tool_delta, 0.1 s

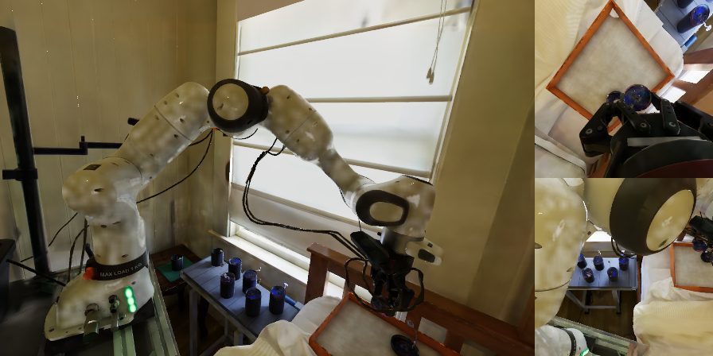R 343 433 492, -5 100 -1, -4 1 100, 60. Camera 556, 2 22 97, 100 -7 0

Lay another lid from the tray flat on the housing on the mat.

R598559505501498496459
